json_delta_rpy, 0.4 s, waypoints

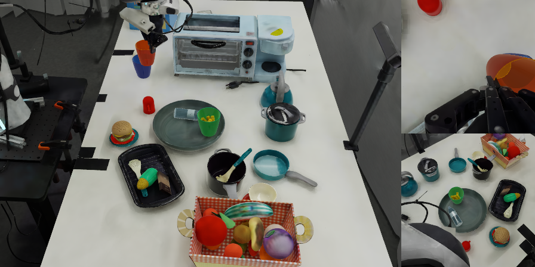R 463 270 168, -10 8 -99, -75 65 13, 2. Camera 666 -1040 975, -1 73 -68, 100 2 1

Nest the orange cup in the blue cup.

{"arm": {"position": {"x": -26.0, "y": 49.0, "z": -5.2}, "rotation": {"roll": -0.3, "pitch": -0.8, "yaw": -0.6}, "grip": 0.00}}
